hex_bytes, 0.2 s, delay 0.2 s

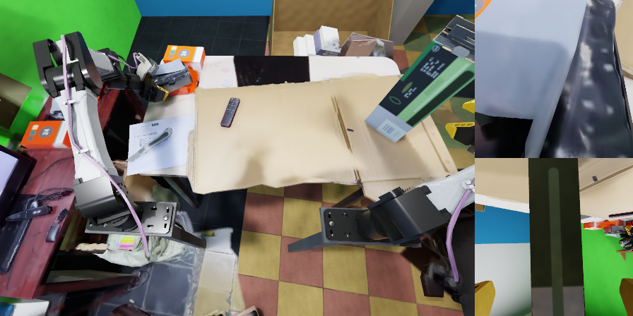R 597 538 365, -59 50 64, -74 -1 -68, 93. L -330 677 636, 66 62 42, 56 -4 -83, 92. Camera 737, -3 91 42, 100 4 0

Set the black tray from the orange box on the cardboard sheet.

8008008008008008000007FA8097FE800800800000
